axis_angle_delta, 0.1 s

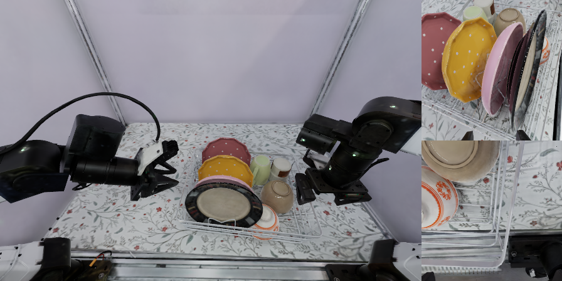R 131 -262 190, -1 -1 -100, -1 -100 1, 94. L 159 115 247, 33 -74 -59, -94 -31 -13, 34. Camera -93 8 579, 77 2 -64, 2 -100 -1

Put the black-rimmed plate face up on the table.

left position: -0.8 -0.6 -0.9; rotation: -0.46 -0.02 -0.89 2.3; gripper: 3.4
